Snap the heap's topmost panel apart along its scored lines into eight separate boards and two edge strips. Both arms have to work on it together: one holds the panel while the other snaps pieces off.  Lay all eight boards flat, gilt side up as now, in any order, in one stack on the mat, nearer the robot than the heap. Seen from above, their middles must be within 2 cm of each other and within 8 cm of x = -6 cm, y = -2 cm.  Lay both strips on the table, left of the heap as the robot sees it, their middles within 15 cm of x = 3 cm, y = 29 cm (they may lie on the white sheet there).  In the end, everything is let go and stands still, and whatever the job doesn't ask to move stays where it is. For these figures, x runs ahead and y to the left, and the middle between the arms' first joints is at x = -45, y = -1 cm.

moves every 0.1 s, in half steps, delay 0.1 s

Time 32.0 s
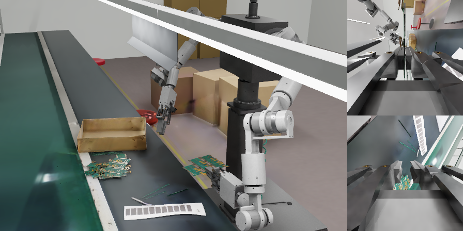C520 R481681688478579442465438430018e493655800 L530686605457501590501600500002e562616549

hold
hold
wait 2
L485502514504496501499e497508508
L448508550510486501499e487522523
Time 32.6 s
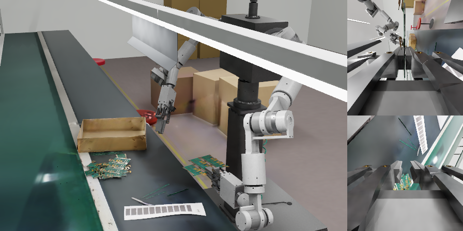C520 R481681689478579442464438430018e492655800 L529686606456499590500600501002e560618551

L408516592518472498499e476536543
L383524626525462490499e469550563
L378530645530456481499e469558576
L391536650532456471499e474560584
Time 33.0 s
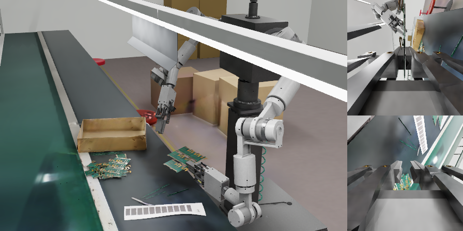C520 R481681689478579442464438430018e492655800 L505691631433489574504598519002e556626562

L418544641532460463499e481554584
L447546630529468460499e487548578
L475540606524478464499e493534561
L490524564515488476499e495520538
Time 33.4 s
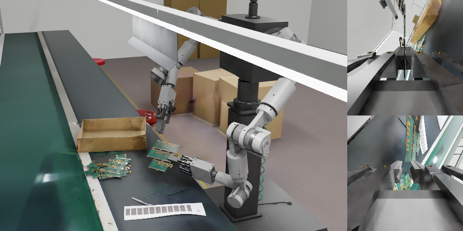C520 R481681689478579442464438430018e492655800 L493700658415497553524588542002e552636576

L498510525505496491499e499508515
L499502504
hold
hold
